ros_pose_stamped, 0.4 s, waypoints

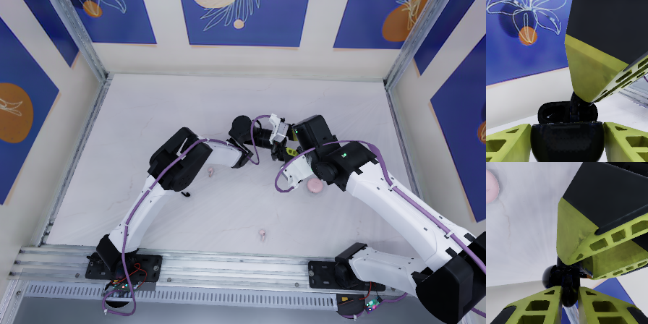R 288 -207 187, 66 -9 -75, 60 66 45, 12. L 315 -195 161, -32 -93 16, -94 30 -15, 50. Camera -132 -38 836, 50 3 -86, 4 -100 -1
right_pose: {position: {x: 0.2881, y: -0.2073, z: 0.1871}, orientation: {x: 0.400, y: 0.845, z: 0.108, w: 0.337}}
right_gripper: {position: 0.0125}
left_pose: {position: {x: 0.3155, y: -0.1947, z: 0.1611}, orientation: {x: 0.335, y: -0.554, z: 0.488, w: 0.585}}
left_gripper: {position: 0.0501}

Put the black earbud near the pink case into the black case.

right_pose: {position: {x: 0.2882, y: -0.2056, z: 0.1910}, orientation: {x: 0.394, y: 0.846, z: 0.119, w: 0.339}}
right_gripper: {position: 0.0083}
left_pose: {position: {x: 0.3155, y: -0.1947, z: 0.1612}, orientation: {x: 0.336, y: -0.554, z: 0.488, w: 0.586}}
left_gripper: {position: 0.0447}
